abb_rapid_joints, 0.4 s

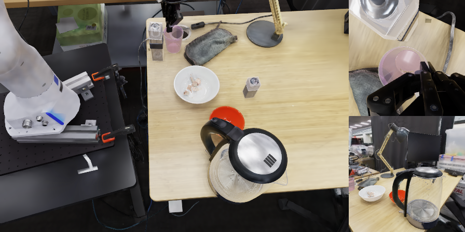R joints 15 26 13 -126 -11 138 24, 434 222 75, -19 -15 -97, -20 97 -11, 5. Camera 260 -447 709, 13 43 -89, 96 -28 0
MoveAbsJ [15.0,26.1,12.9,-126.0,-11.2,137.6,24.4], vmax, fine, tool0;
g_MoveTo 4.6;

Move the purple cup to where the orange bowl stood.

MoveAbsJ [13.7,21.3,13.9,-125.2,-8.9,132.3,21.9], vmax, fine, tool0;
g_MoveTo 0.0;
